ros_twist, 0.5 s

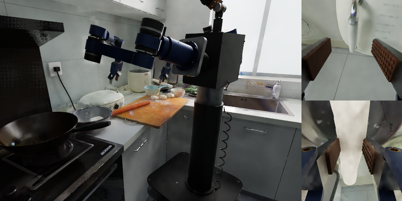R 712 -466 96, 43 -4 -90, 10 100 0, 30. L 677 154 206, 52 -9 -85, -18 96 -21, 57. Camera -453 883 490, 66 -68 -32, -71 -70 0

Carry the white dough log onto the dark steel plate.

right_twist: {linear: {x: -0.002, y: -0.004, z: -0.053}, angular: {x: 0.00, y: 0.00, z: 0.00}}
right_gripper: {position: 0.028}
left_twist: {linear: {x: 0.000, y: 0.000, z: 0.000}, angular: {x: 0.00, y: 0.00, z: 0.00}}
left_gripper: {position: 0.058}
